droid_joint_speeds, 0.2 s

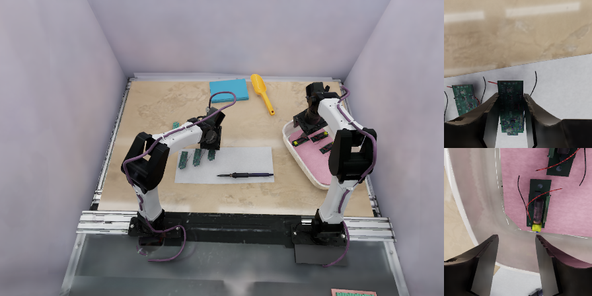R joints 4 114 91 -53 8 63, 418 -267 87, 23 -12 -96, -85 -50 -14, 47. L joints -32 105 70 -31 -9 -26, 339 108 51, 40 -8 -91, -8 -100 5, 28. Camera -163 24 977, 47 4 -88, 5 -100 -2

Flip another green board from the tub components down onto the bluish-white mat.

[0.00, -0.01, 0.00, 0.00, 0.00, 0.00, 0.46, 0.00, -0.01, 0.01, 0.00, 0.00, 0.01, 0.89]
